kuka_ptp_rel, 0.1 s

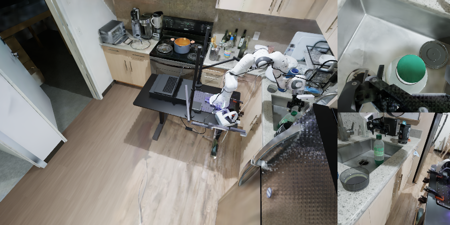R joints 8 18 -8 -115 -48 136 -77, 643 -87 102, 22 -54 -82, -93 -36 -1, 88. Camera -202 -1420 1326, -19 61 -77, 95 30 0

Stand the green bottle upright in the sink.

PTP_REL {A1 0.60, A2 -1.68, A3 0.72, A4 0.16, A5 0.94, A6 -2.15, A7 -0.61}
GRIP(87.8)
